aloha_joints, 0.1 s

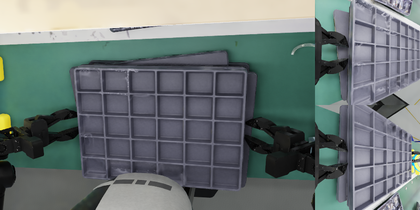R joints 59 -39 -26 -122 4 -12 69, 124 -261 75, 3 66 -75, 100 -5 0, 34. L joints 54 37 24 -128 -13 -3 -75, 145 252 72, -2 -60 -80, -100 4 0, 34. Camera 453 -205 989, -26 21 -94, -6 -98 -20
[0.935, 0.641, 0.421, -2.235, -0.233, -0.058, -1.316, 0.37, 1.031, -0.676, -0.448, -2.135, 0.074, -0.209, 1.210, 0.37]

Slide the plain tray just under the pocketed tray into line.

[0.915, 0.644, 0.363, -2.271, -0.246, -0.034, -1.316, 0.36, 1.083, -0.642, -0.492, -2.105, 0.049, -0.283, 1.209, 0.36]
